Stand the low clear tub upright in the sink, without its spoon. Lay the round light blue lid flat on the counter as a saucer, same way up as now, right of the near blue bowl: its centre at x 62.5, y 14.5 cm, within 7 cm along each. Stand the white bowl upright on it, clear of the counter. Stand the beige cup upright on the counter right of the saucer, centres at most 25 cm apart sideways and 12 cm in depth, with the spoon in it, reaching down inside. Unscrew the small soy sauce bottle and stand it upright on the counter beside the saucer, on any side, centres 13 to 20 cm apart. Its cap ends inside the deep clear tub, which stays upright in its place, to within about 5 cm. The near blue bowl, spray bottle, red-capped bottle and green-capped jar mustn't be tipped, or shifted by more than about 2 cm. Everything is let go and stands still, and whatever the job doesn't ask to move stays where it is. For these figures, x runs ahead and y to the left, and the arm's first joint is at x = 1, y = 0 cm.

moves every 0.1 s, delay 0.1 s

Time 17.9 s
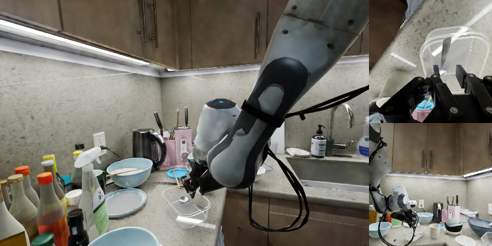C509 R503586395483590541408501461033e572459302

R498499502
R498499501
hold
hold
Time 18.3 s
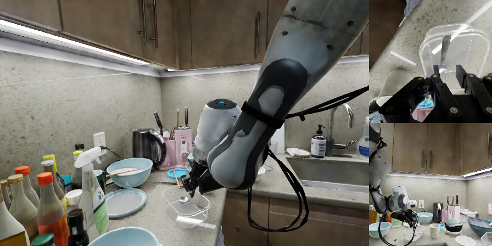C509 R503586395483589542408500461033e572459302

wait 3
R500503500
R500506499500499500500
R500514499500497500500
R499521498500496501500
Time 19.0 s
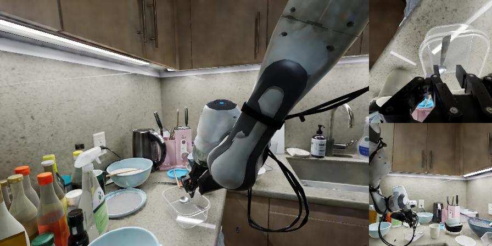C509 R503586395483589542408501461033e571460302

R499528499500496501500
R500531502500497500500
R499530505
R497529507
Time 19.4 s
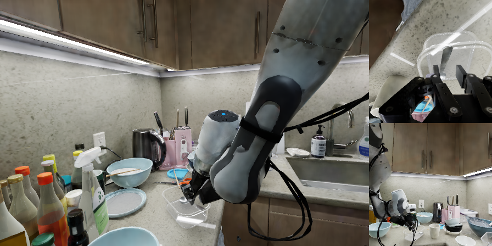C509 R503594395482589542409501459033e568463304

R495522508
R494516509
R494509508
R494504506
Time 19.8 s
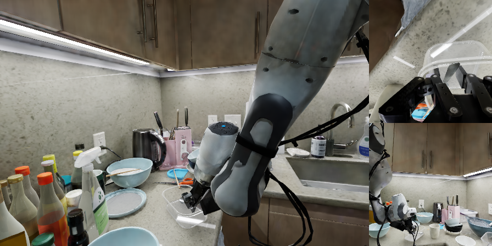C509 R503600395482589542409501459033e564466307

R494501505
R495500504
R495500504
R496501503
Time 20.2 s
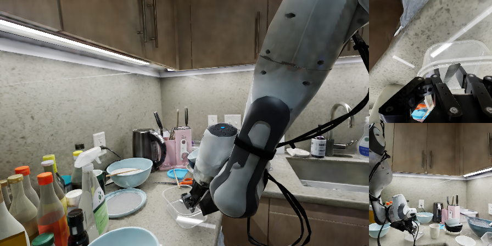C509 R502601396482589542409501459033e563467308

R497501503
R498501502
hold
hold
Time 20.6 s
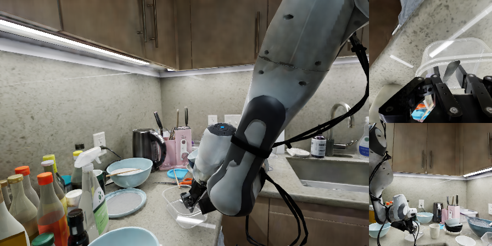C509 R502601397481589542409500458033e563467309

hold
hold
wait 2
R501500500500500500468
R501500500500500500468
